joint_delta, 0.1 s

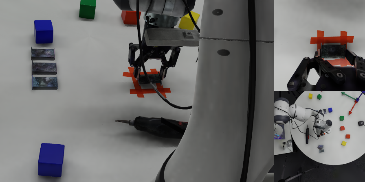R joints 0 37 -10 -107 5 130 -13, 561 -103 21, -24 0 -97, -1 100 0, 63. Camera -121 205 701, 65 -27 -71, -19 -96 20

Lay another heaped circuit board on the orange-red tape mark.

R500500500503499497504460
